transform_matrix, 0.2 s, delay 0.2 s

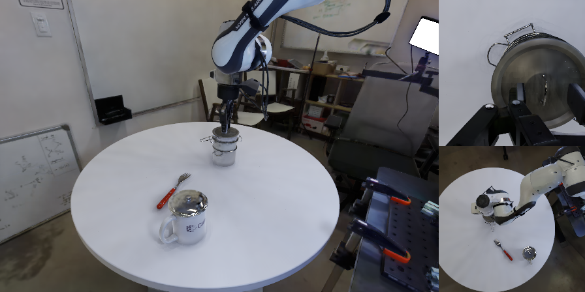R 676 -86 145, 0 0 -100, -40 92 0, 45. Camera 243 527 463, 53 -71 -47, -79 -62 5
matrix: -0.917 -0.399 -0.001 0.676 -0.399 0.917 -0.004 -0.086 0.003 -0.003 -1.000 0.145; gripper: 0.045

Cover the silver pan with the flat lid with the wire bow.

matrix: -0.917 -0.399 0.002 0.667 -0.399 0.917 -0.004 -0.085 0.000 -0.005 -1.000 0.182
